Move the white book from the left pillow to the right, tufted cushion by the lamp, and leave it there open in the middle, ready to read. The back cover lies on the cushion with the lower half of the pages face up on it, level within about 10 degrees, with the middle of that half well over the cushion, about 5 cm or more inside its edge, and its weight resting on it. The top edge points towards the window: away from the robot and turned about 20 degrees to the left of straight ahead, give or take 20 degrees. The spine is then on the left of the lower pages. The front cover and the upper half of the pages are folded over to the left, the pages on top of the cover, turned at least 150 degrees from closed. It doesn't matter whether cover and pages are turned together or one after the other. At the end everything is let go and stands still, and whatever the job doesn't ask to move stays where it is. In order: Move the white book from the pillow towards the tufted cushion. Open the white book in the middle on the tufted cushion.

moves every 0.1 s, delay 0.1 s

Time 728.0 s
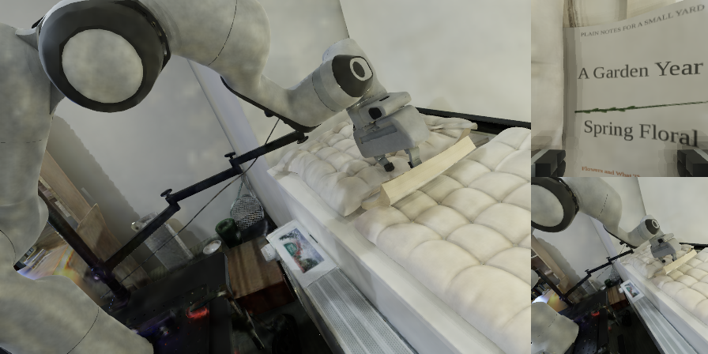C525 R546590390515591462532459415078e455485347

R501501505
R501501504
R501501502
R502501501
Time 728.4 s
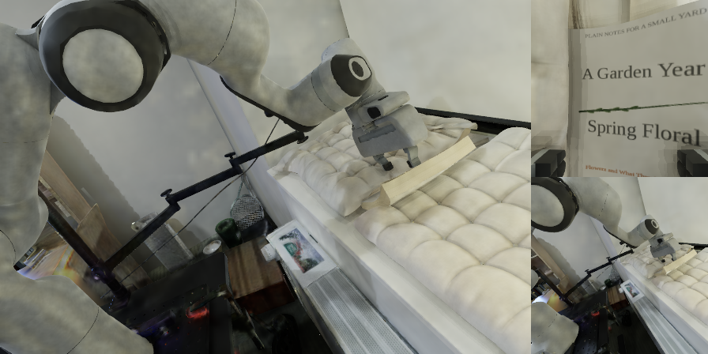C525 R546590391515591462533459415078e455485347

R502501501
R502501501
R501502501
R501503501
R500503500
R500503501
R500503501
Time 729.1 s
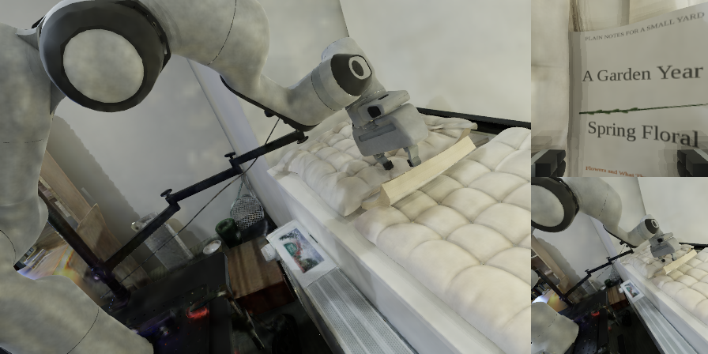C525 R546590391515591462533459415078e455485348

R500502501
hold
hold
hold
